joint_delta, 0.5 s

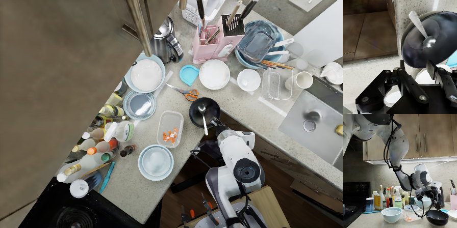R joints -7 17 -11 -125 -14 165 63, 620 -208 136, 32 -23 -92, 88 44 20, 43. Camera 718 3 861, 5 -3 -100, -44 -90 0

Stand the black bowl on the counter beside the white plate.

R513387501477498396491541
